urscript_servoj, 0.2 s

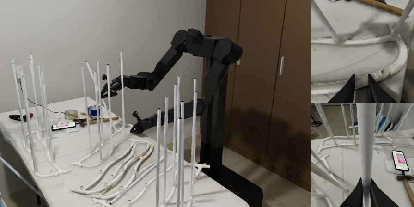R joints -32 23 31 -87 -21 -35 51, 595 -261 278, 84 -17 -51, -17 -98 5, 10. L joints 25 10 -54 42 10 -12 -9, 411 -208 21, 41 -73 -55, -87 -50 1, 22. Camera 1376 1486 921, -53 -78 -34, -83 56 0
servoj([-0.5609, 0.3989, 0.5437, -1.5198, -0.3622, -0.6163, 0.8826]) # right
rq_move(228) # right
servoj([0.4390, 0.1797, -0.9343, 0.7323, 0.1809, -0.2162, -0.1493]) # left
rq_move(199) # left

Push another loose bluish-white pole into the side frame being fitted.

servoj([-0.5531, 0.3932, 0.5435, -1.5033, -0.3654, -0.6161, 0.8559]) # right
rq_move(255) # right
servoj([0.4366, 0.1685, -0.9358, 0.7262, 0.1789, -0.2163, -0.1501]) # left
rq_move(196) # left
